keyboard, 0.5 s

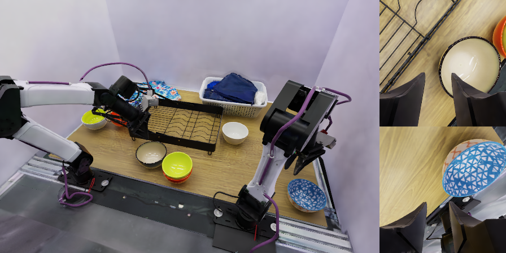R 359 552 430, 8 97 -25, 40 -26 -88, 33. L -180 549 604, 64 75 13, 43 -22 -88, 39. Camera 652, 0 65 76, 100 0 0

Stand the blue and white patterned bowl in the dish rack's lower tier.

R> d1 f11 s3 L> x1
